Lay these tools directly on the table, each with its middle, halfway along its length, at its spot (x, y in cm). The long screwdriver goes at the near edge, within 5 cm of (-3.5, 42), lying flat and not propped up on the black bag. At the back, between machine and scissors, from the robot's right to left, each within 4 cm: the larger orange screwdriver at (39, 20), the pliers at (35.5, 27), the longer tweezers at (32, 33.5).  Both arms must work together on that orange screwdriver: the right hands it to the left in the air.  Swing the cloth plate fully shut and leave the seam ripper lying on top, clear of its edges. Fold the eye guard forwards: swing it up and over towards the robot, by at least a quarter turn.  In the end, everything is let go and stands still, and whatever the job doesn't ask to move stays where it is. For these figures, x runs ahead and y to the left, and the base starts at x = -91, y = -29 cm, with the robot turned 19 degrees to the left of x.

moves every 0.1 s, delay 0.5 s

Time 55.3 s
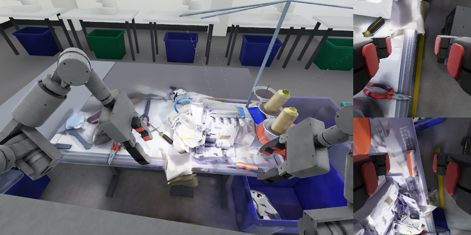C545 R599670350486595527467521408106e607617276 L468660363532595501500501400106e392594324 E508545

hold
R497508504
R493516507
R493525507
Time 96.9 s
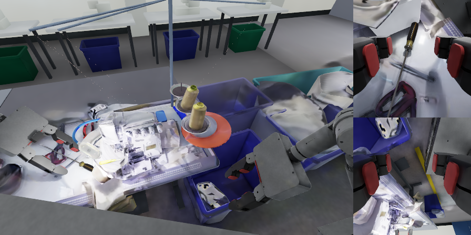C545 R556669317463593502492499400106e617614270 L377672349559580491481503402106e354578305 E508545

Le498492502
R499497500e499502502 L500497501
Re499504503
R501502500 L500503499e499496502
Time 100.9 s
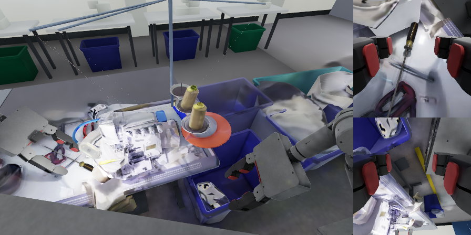C545 R556669317463593502492499400106e617614270 L377671349559580492481504402106e354578305 E508545

Le498492502
R499497500e499502502 L500497501
Re500504503
R500502500 Le498495502
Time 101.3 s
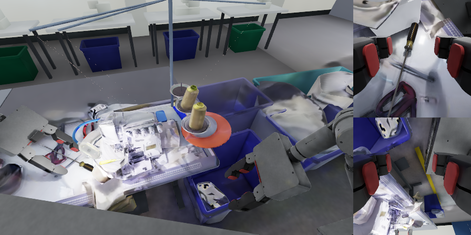C545 R556669317463593502492499400106e617614270 L377671349559580492481504402106e354578305 E508545

Le498492502
R500498500e500503502 L500498501
Re499505503
R501503500 L500503499e498496502
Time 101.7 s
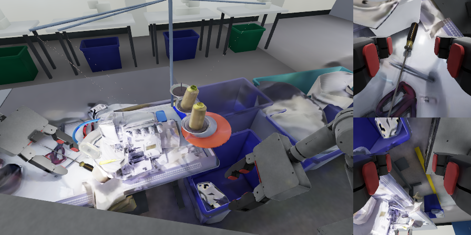C545 R556669317463593502492499400106e617614270 L377671349559580492481504402106e354578305 E508545

Le498492502
R500497500e500502502 L500497501
Re499505503
R500502500 L500503499e499496502
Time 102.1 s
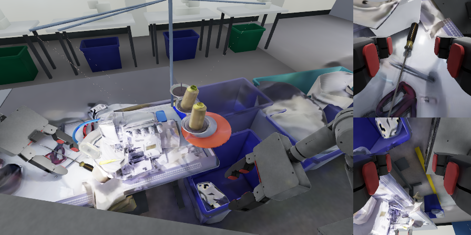C545 R556669317463593502492499400106e617614270 L377671349559580492481504402106e354578305 E508545

Le499492503
Re501502502 L500498500
Re500504503
R500502500 L500502500e498494502
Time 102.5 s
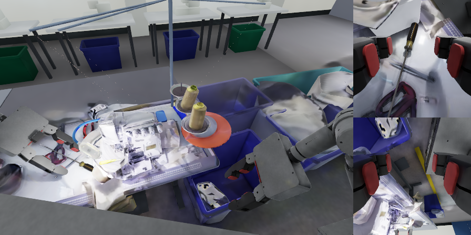C545 R556669317463593502492499400106e617614270 L377671349559580492481504402106e354578305 E508545

Le498490503
Re500502501 L501497501
Re500504502
R500502500 L499503499e498494502
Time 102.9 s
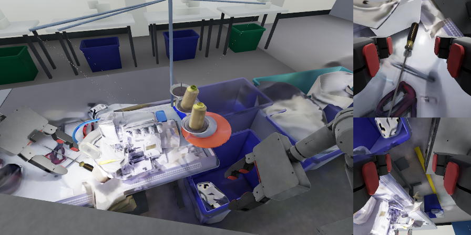C545 R555669317463593502492499400106e617614270 L377671349560580492481504402106e354578305 E508545

Le498490503
Re500503502 L499497501
Re500505503
R500503500 L501503499e498496502
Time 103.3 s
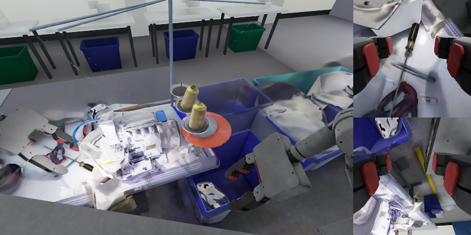C545 R556669317463593502492499400106e617614270 L377671349559580492481504402106e354578305 E508545

Le498492502
R500497500e499503502 L500497501
Re499506504
R500503500 L500503499e499496503
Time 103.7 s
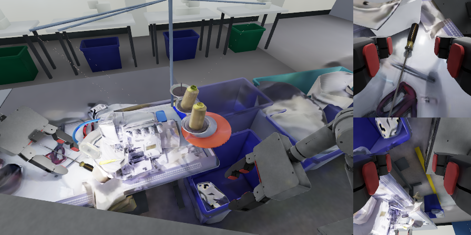C545 R556669317463593502492499400106e617614270 L377671349560580492481504402106e354578305 E508545

Le499492503
R500498500 L506506499e503503499
L514515498500500499500e508520496
L520521494
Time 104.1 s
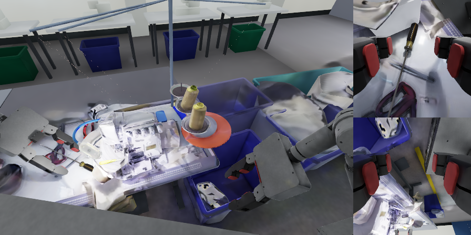C545 R556669317463593502492499400106e617614269 L378672349560580491481504402106e354578305 E508545

L521523495499500498500
L516520495
L510513497e506516497
L507510499e505515497
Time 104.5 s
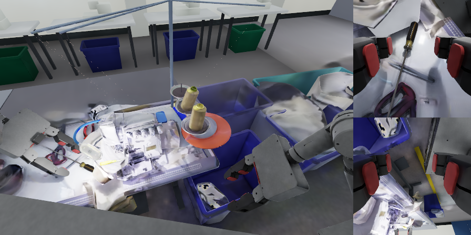C545 R555671317462593503491499400106e616616268 L380678352559580490480503402106e355583308 E508545

L506511499
L503507499
L501503499
hold
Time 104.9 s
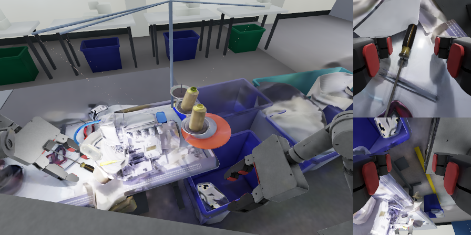C545 R555672317463593503491499400106e616616268 L387685351561579490480503402106e359592306 E508545

hold
hold
hold
L500502500
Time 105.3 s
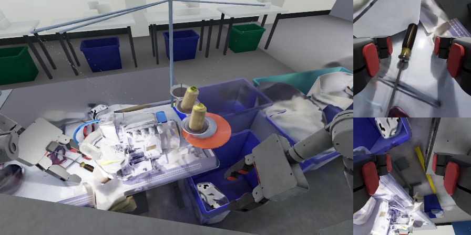C545 R555670316463593502492499400106e617614268 L388685347561578490481503402106e360592302 E508545

L500503500
L500503500
L500503500
L500503500
L500500500
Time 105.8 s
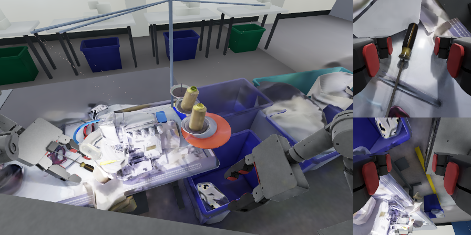C545 R555670316463593502492499400106e617614269 L388685346561578490481503402106e360592302 E508545

L500500500
hold
L500500500
hold
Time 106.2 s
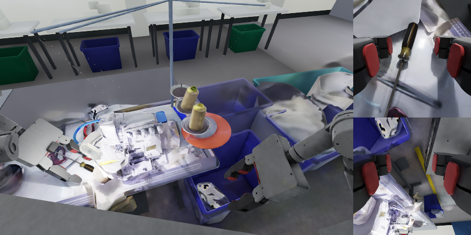C545 R555670316463593502492499400106e617614269 L388686346562578491481503402106e360592302 E508545

L500502500500500500460
L500503500500500500460
L499503500500500500460
L500503500500500500460
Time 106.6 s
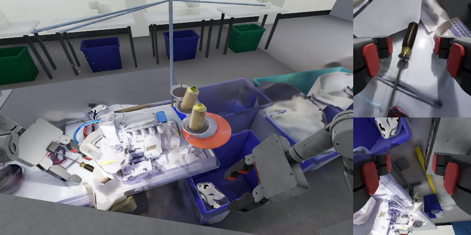C545 R555670316463593502492499400106e617614268 L388686347561578491481503402106e360592302 E508545

L500503500500500500481
L500503500500500500491
L500502500500500500495
hold
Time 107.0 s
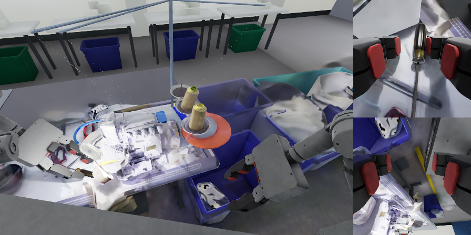C545 R555670316463593502492499400106e617614268 L388687346562578490482502402029e360592302 E508545

L496492498
L492483496
L485476496
L480473497
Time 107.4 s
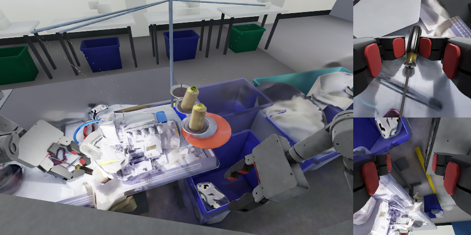C545 R555670316463593502492499400106e617614268 L388688346562578490482502402008e360592301 E508545

L482478499
L488485499
L494493499
L498498500
